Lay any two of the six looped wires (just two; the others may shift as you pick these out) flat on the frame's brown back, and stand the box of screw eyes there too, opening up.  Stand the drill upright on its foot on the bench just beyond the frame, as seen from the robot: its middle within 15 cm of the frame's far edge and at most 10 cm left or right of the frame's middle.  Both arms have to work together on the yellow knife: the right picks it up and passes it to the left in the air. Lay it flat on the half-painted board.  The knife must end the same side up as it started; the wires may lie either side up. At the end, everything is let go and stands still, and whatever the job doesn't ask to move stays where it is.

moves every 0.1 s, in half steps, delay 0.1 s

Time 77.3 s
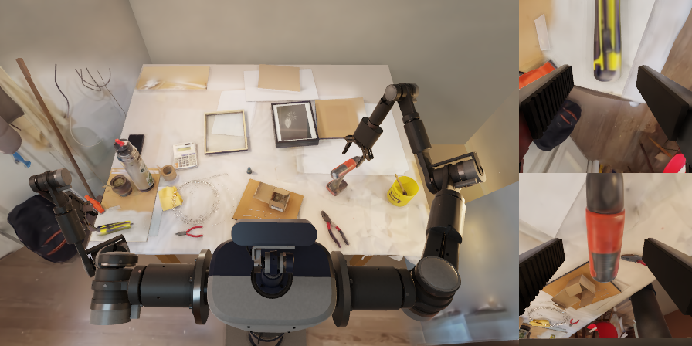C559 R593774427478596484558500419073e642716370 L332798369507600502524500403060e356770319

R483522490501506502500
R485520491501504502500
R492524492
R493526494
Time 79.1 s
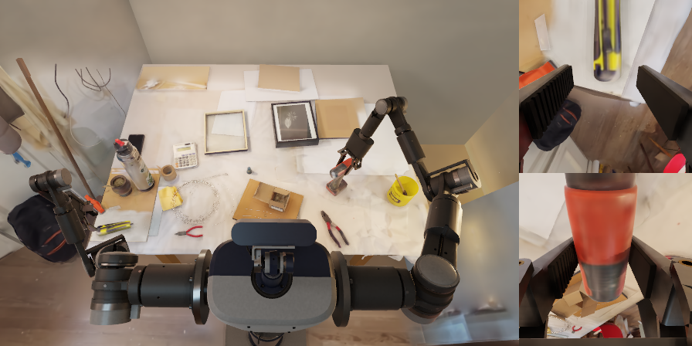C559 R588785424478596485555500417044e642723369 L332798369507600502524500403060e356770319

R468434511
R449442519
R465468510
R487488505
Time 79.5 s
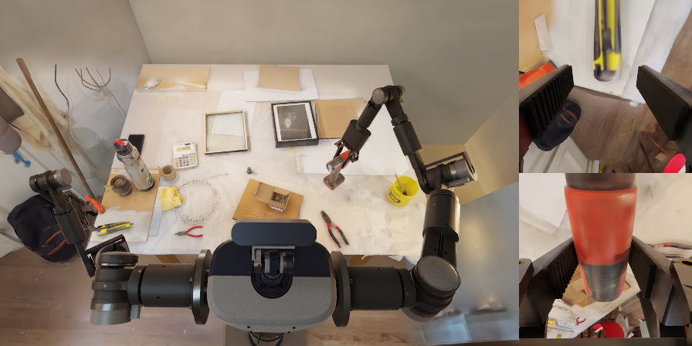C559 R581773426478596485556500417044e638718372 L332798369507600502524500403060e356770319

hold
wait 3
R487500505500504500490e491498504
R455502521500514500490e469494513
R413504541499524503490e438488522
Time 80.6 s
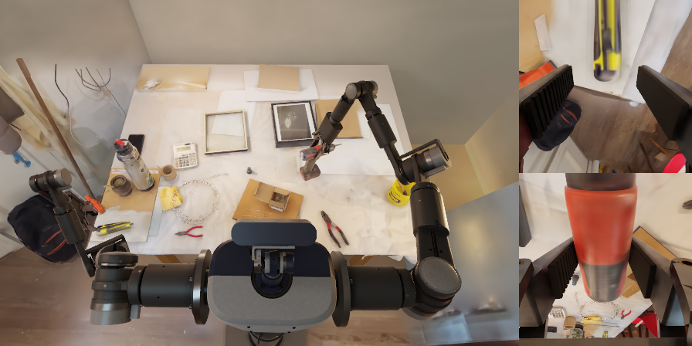C559 R552775439473596492525499403044e615712378 L332798369507600502524500403060e356770319

R337508531499544498490e369462503
R350508519499540498490e372462495
R376504510501534497490e393468488
R408504504501524497490e420476486
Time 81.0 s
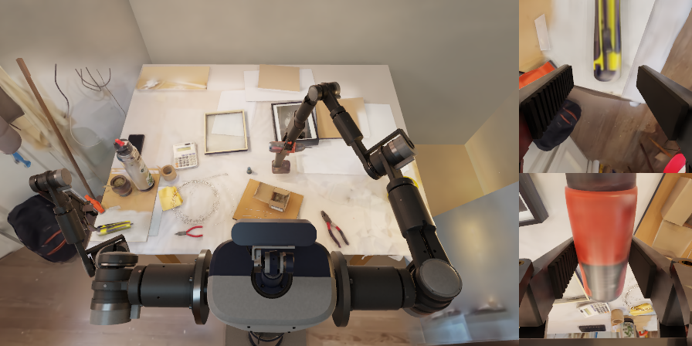C559 R521777447473596502490499400044e591705379 L332798369507600502524500403060e356770319

R445502499502514499490e455484491
R476498495e488494496
R500500500
hold
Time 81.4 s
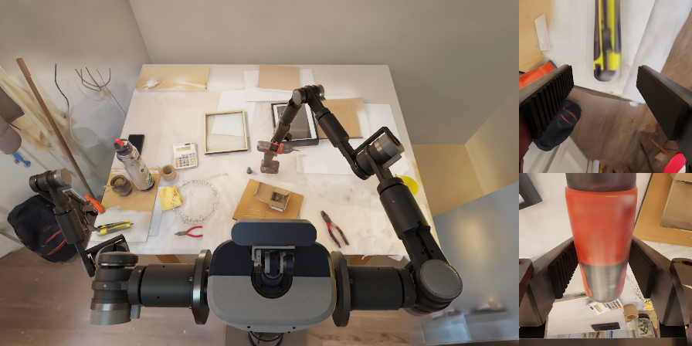C559 R511778447474596505481500402044e581703377 L332798369507600502524500403060e356770319

hold
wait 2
R501512502
R500524500
R500530500
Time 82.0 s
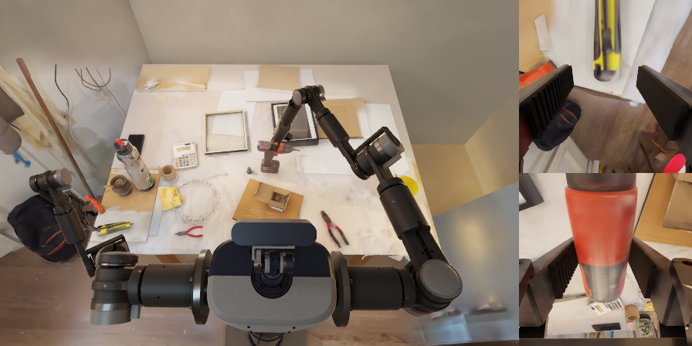C559 R511779447474596506481500402044e581703377 L332798369507600502524500403060e356770319

R502532499
R501530497
R499518498
R500506500
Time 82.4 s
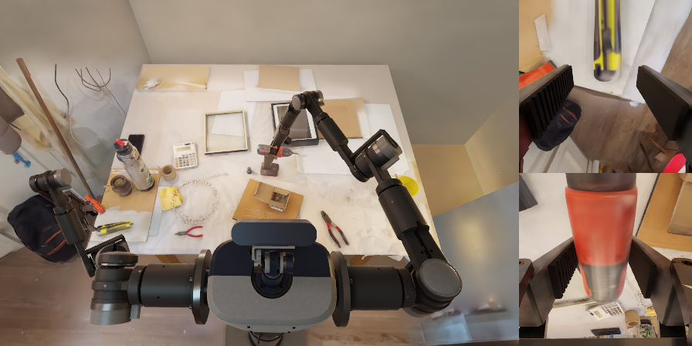C559 R511785447474596505481500402044e581706377 L332798369507600502524500403060e356770319

hold
hold
hold
R500500500500498500529
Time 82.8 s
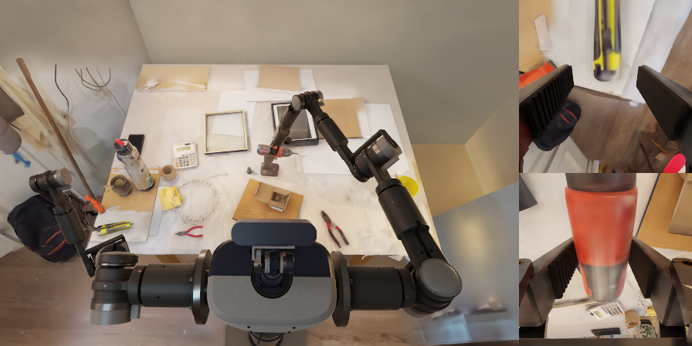C559 R511785447473596505481500402044e581706377 L332798369507600502524500403060e356770319

R500500500500498500529
R500500500500500500526
R502500499500500500509
hold
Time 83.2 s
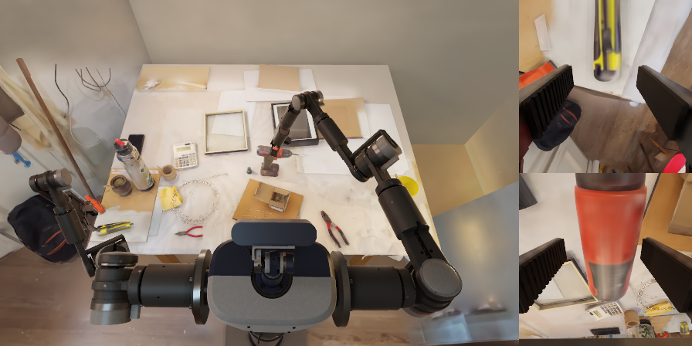C559 R511785447473596505481500402070e581706377 L332798369507600502524500403060e356770319

hold
hold
R510462498
R522424495
R528408499
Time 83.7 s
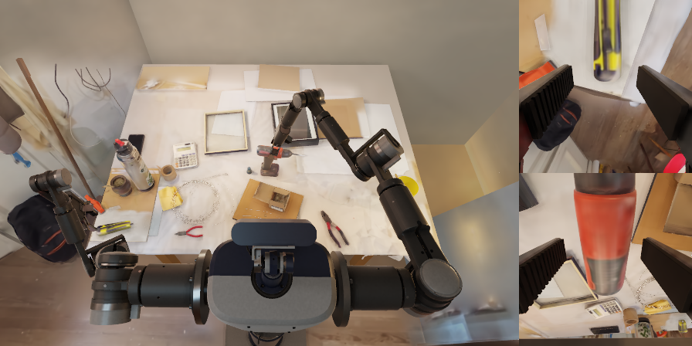C559 R512780446473596505481500402071e583705377 L332798369507600502524500403060e356770319

R529408501
R517446504
R505484507
hold
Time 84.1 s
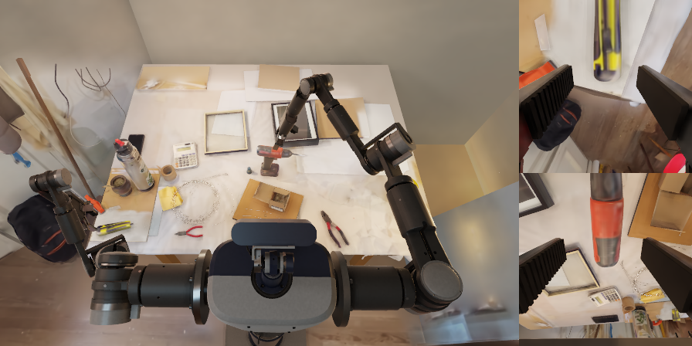C559 R516765446473596505481500402071e588698378 L332798369507600502524500403060e356770319

hold
hold
hold
hold
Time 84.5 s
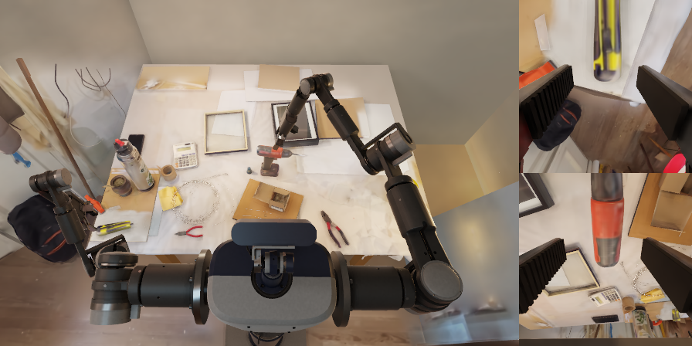C559 R516765446473596506481500402071e588698378 L332798369507600502524500403060e356770319

hold
hold
hold
hold
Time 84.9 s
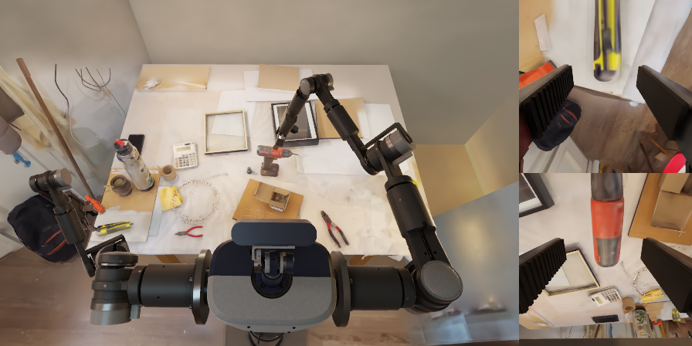C559 R516765446473596506481500402071e588698378 L332798369507600502524500403060e356770319

hold
hold
hold
hold
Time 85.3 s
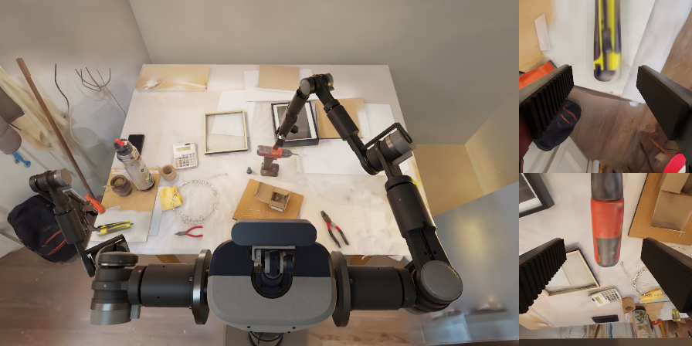C559 R516765446473596506481500402071e588698378 L332798369507600502524500403060e356770319

done
